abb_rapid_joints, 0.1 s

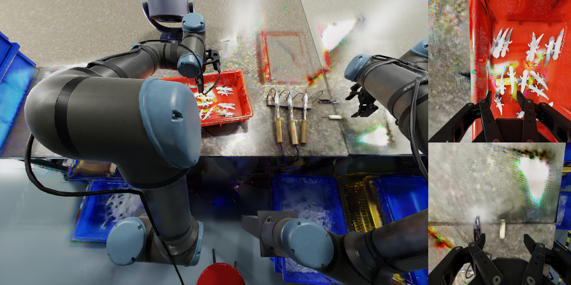R joints -113 -115 -96 -59 92 67, 518 -607 89, 0 0 -100, -100 0 0, 88. L joints -93 -118 -91 -58 92 74, 642 86 85, 3 1 -100, -98 -22 -3, 61. Camera 80 6 753, 37 1 -93, 1 -100 0
T_ROB_R: MoveAbsJ [-112.8,-114.5,-95.8,-59.3,91.5,67.1], vmax, fine, tool0;
T_ROB_R: g_MoveTo 87.6;
T_ROB_L: MoveAbsJ [-93.4,-118.4,-91.4,-58.2,92.1,74.0], vmax, fine, tool0;
T_ROB_L: g_MoveTo 60.6;

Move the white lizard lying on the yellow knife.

T_ROB_L: MoveAbsJ [-93.4,-119.1,-92.5,-55.5,92.2,73.9], vmax, fine, tool0;
T_ROB_L: g_MoveTo 46.1;
